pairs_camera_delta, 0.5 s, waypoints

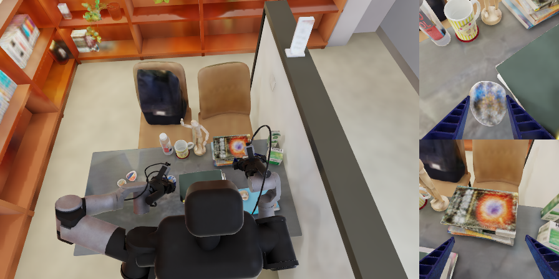R 185 87 1232, -17 -37 91, 97 -23 9, 103. L -205 215 1233, 28 -12 95, 90 37 -22, 54. Camera 1336, -2 -50 -86

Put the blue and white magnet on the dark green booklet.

L: position x=+150 y=-1 z=-2 rotation rx=+0.3 ry=+4.4 rz=+6.2 grip=-13
